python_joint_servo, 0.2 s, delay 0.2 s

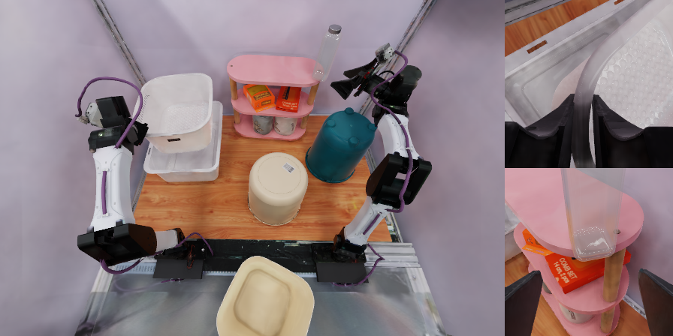R joints -15 111 103 21 -62 12, 539 -293 400, 67 73 9, 74 -67 -1, 85. L joints 15 76 85 -48 -17 -49, 347 428 322, 65 49 -58, 76 -44 48, 15. Camera -112 11 859, 51 2 -86, 2 -100 -2
right.servo_j([-0.270, 1.931, 1.790, 0.361, -1.085, 0.209])
right.gripper.move(0.085)
left.servo_j([0.269, 1.318, 1.491, -0.830, -0.304, -0.860])
left.gripper.move(0.015)

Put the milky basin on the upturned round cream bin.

left.servo_j([0.129, 1.304, 1.877, -1.264, -0.242, -0.807])
left.gripper.move(0.000)
